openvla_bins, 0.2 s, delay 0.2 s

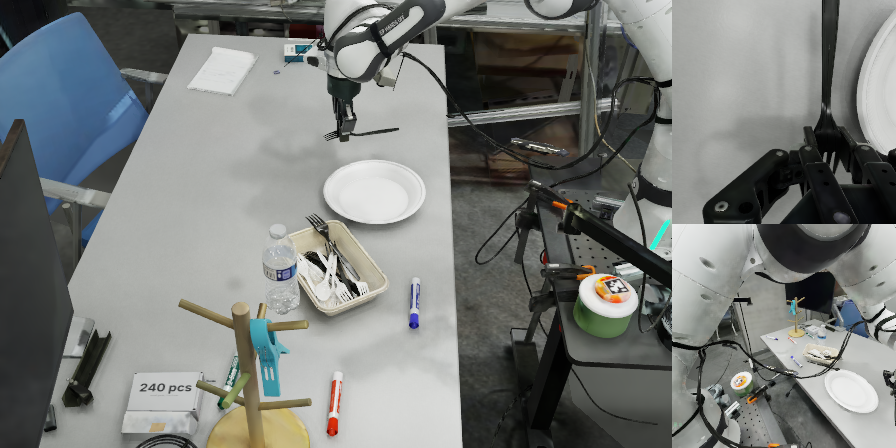R 16 -209 1695, -1 74 67, 24 66 -72, 24. Camera 1071, 0 -74 -68

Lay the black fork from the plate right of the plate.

128 137 138 128 128 127 0
